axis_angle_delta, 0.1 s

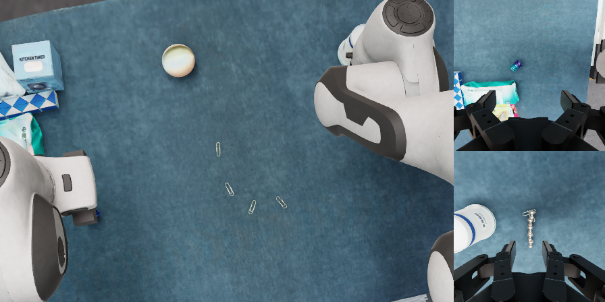R 469 -288 101, 1 1 -100, -96 27 -1, 36. L 332 247 301, -1 2 -100, -100 3 1, 85. Camera 156 35 1248, 22 -5 -97, -23 -97 0

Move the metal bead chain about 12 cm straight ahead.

right position: -0.5 -0.1 0.5; rotation: -0.54 0.60 -0.59 1.0; gripper: 3.6
